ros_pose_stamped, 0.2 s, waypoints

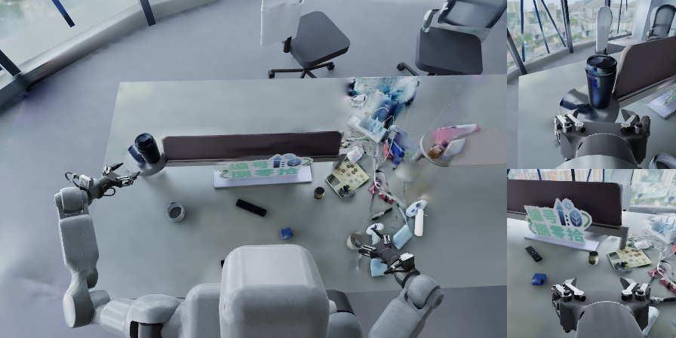R 290 -462 217, 75 29 -59, 36 -93 0, 89. L 595 483 245, 73 -41 -54, -48 -88 1, 89. Camera 17 -2 1394, 44 -3 -90, -4 -100 1
right_pose: {position: {x: 0.2900, y: -0.4623, z: 0.2165}, orientation: {x: -0.877, y: -0.162, z: -0.445, w: 0.084}}
right_gripper: {position: 0.0894}
left_pose: {position: {x: 0.5946, y: 0.4825, z: 0.2453}, orientation: {x: 0.851, y: -0.218, z: 0.462, w: 0.122}}
left_gripper: {position: 0.0894}

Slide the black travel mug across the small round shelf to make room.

left_pose: {position: {x: 0.6242, y: 0.4714, z: 0.2453}, orientation: {x: 0.851, y: -0.219, z: 0.461, w: 0.122}}
